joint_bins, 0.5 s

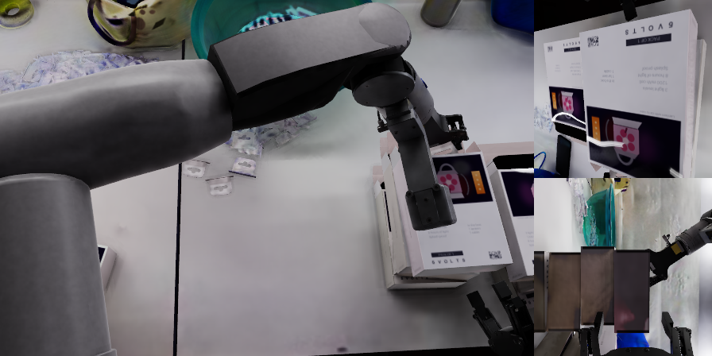R joints -82 7 15 -132 -87 -20 -41, 204 -207 174, 95 31 0, 0 -1 100, 70. L joints -99 9 107 -79 -8 -21 -43, 412 -174 196, 2 -56 -83, -3 83 -56, 39. Camera 124 95 803, 38 -3 -92, -5 -100 1

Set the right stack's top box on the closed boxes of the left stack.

132 128 127 127 129 128 133 255 127 131 128 118 128 135 129 116
